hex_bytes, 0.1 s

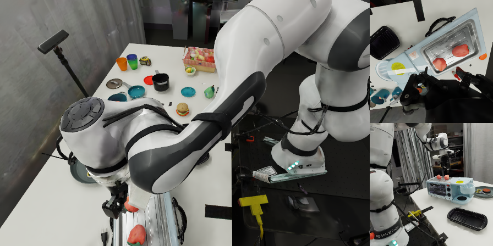R -156 543 172, 0 100 -3, -29 -3 -96, 88. Camera 823, 0 78 63, 100 0 0

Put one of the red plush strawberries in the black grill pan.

7EB81E8078097FC804001
